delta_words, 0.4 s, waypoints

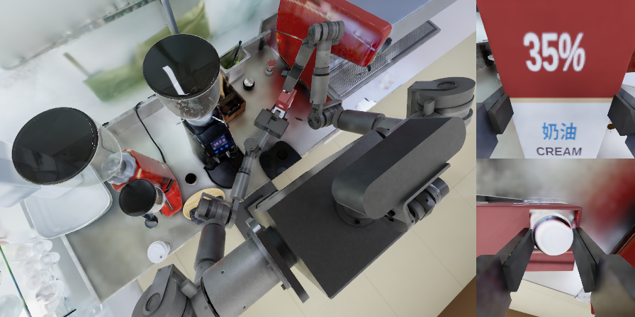R 253 820 571, -1 100 1, 47 0 88, 29. L 235 906 517, 51 9 85, 86 -1 -51, 57. Camera 1038, 1 97 26, 100 -1 0

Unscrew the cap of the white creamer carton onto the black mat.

R right 2 up 21 tipaway 3 ccw 11 tipleft 1 close 7 L right 1 near 1 tipaway 0 close 6
